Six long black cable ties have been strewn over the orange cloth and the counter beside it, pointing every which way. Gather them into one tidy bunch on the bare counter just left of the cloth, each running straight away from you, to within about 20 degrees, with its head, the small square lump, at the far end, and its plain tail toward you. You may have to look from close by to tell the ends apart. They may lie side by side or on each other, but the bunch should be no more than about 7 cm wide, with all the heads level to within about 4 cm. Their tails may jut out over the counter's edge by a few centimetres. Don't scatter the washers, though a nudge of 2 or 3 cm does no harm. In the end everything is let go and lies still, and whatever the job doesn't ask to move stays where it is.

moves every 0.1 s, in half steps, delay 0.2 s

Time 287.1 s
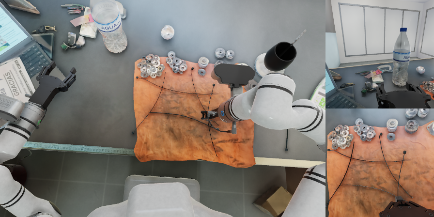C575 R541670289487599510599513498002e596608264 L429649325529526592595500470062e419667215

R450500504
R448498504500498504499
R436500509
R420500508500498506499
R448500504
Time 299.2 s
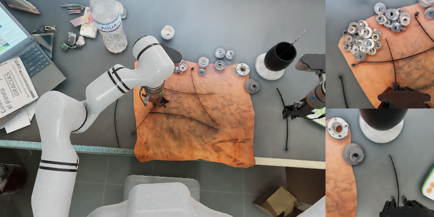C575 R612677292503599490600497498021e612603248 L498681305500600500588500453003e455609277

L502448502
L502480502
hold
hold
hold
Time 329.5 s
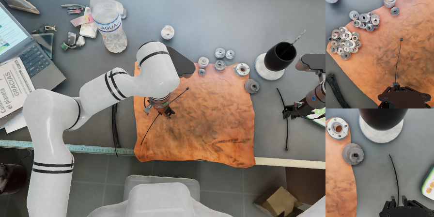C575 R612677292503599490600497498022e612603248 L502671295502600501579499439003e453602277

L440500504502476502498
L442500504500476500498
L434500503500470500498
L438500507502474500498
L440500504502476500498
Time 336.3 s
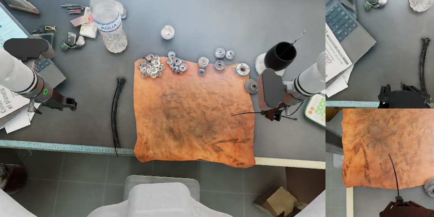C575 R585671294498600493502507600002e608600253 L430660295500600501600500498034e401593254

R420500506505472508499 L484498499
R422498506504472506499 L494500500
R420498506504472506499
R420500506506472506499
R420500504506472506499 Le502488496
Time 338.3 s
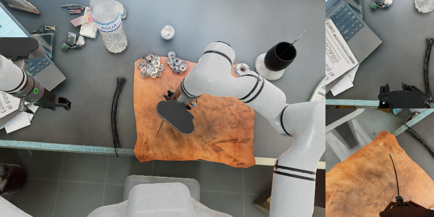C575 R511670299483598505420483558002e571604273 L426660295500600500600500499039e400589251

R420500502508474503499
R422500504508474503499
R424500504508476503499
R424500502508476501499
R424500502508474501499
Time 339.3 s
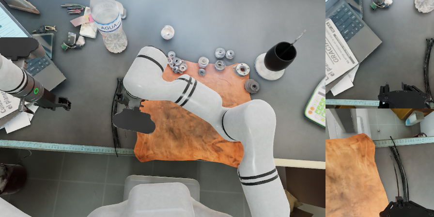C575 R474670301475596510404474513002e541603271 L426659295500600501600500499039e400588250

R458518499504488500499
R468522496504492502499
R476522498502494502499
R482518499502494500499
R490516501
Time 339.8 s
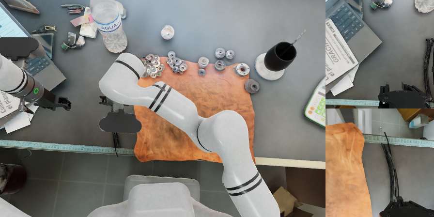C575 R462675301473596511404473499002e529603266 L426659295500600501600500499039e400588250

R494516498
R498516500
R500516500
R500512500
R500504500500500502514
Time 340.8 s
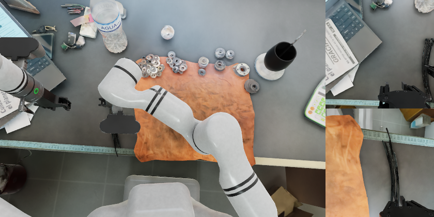C575 R461679302473596512404473497011e528606265 L426659295500600501600500499039e400588250

hold
hold
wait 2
R506480500
R514460499
R534440499502500500508
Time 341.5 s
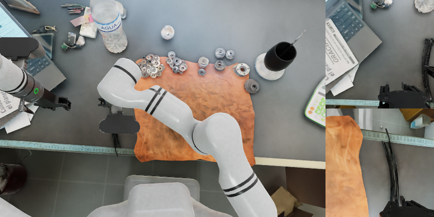C575 R461678301473596511404473497011e529605266 L426659295500600501600500499039e400588250

R552432498502500502508
R562438501500500502513
R565450505500500500509
R552462502502502500514
R542470501502502500510
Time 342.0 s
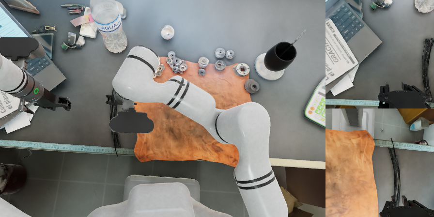C575 R471665300473596511404473496023e539600270 L426659295500600501600500499039e400588250

R524484500500500500506
R510494503
hold
hold
hold
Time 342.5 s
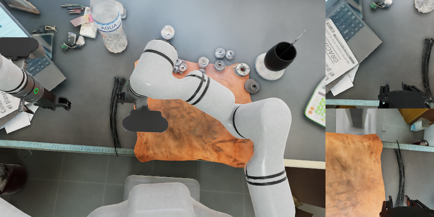C575 R478660300473596511404473497035e546598272 L426659295500600501600500499039e400588250

hold
hold
hold
hold
hold
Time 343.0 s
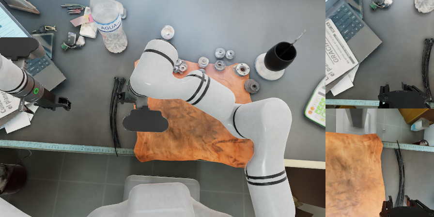C575 R478660300473596511404473497035e546598272 L426659295500600501600500499039e400588250

hold
hold
hold
hold
hold
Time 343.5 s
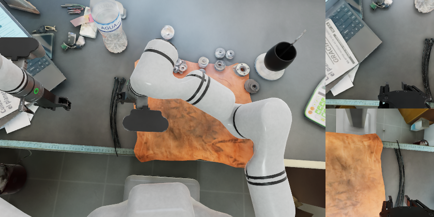C575 R478660300473596511404473497035e546598272 L426659295500600501600500499039e400588250

done
